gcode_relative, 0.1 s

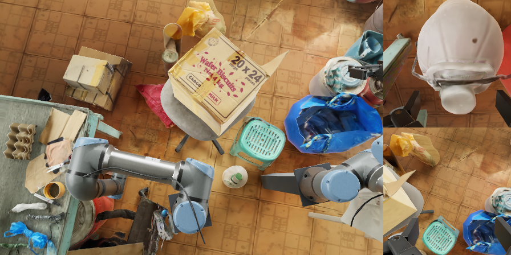R 371 -346 1246, 49 0 -87, -1 -100 0, 87. L 345 733 381, 11 25 -96, -92 40 0, 87. Camera 148 244 2105, 16 -3 -99, -20 -98 0

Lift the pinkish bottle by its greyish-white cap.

T1 G91 G1 X0.0 Y0.0 Z0.0 A0.0 B0.0 C0.0 S87.2
T2 G91 G1 X-0.5 Y-0.7 Z-0.4 A0.0 B0.0 C0.0 S83.6
